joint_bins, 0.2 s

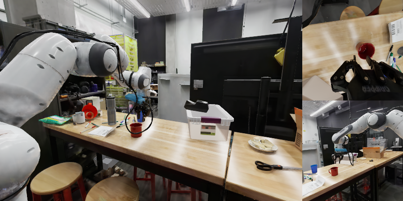R joints 7 41 4 -74 4 118 18, 738 153 133, 1 13 -99, 18 98 13, 46. Camera -52 -417 448, 83 52 -19, 52 -85 -1

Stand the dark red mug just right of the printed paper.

done
